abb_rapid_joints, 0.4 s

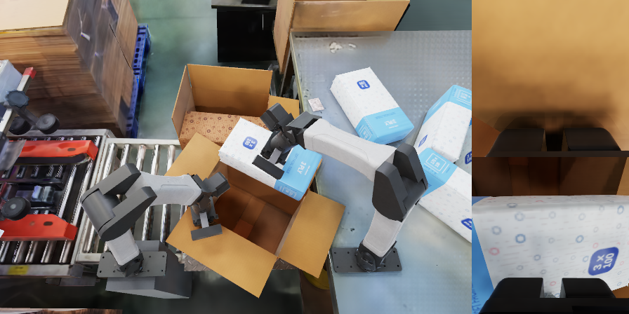R joints 41 107 84 -48 3 -109, 365 -102 426, 28 17 -94, 47 84 29, 0. L joints -52 102 45 -32 -1 115, 206 154 276, 3 0 -100, -22 98 -1, 0. Camera -122 46 1212, 48 -1 -88, -2 -100 0
T_ROB_R: MoveAbsJ [40.8,107.0,84.0,-48.0,2.9,-109.2], vmax, fine, tool0;
T_ROB_R: g_MoveTo 0.0;
T_ROB_L: MoveAbsJ [-52.0,102.1,44.9,-31.7,-0.8,115.2], vmax, fine, tool0;
T_ROB_L: g_MoveTo 0.0;

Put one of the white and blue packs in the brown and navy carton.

T_ROB_R: MoveAbsJ [44.1,106.6,80.8,-49.7,3.7,-105.1], vmax, fine, tool0;
T_ROB_L: MoveAbsJ [-51.9,104.1,42.8,-30.8,-1.0,114.6], vmax, fine, tool0;
